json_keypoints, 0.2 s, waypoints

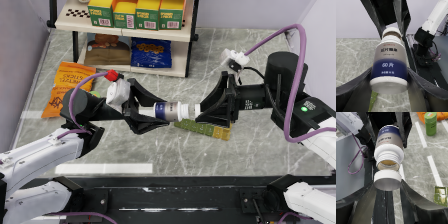R 186 -56 284, 4 98 -18, 93 -10 -36, 38. L 191 30 273, -2 -99 17, -100 3 1, 50. Camera -52 32 755, 45 -2 -89, -1 -100 2
{"right": {"points": [181.4, -173.9, 306.0, 159.3, -53.0, 294.8, 212.7, -58.9, 273.7]}, "left": {"points": [194.1, 148.8, 252.6, 156.2, 31.4, 273.0, 226.1, 29.5, 272.1]}}

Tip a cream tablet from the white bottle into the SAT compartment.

{"right": {"points": [180.9, -173.9, 306.2, 176.1, -55.0, 288.1, 194.6, -57.0, 280.9]}, "left": {"points": [193.8, 148.9, 252.4, 176.2, 31.0, 272.2, 204.4, 30.1, 271.7]}}
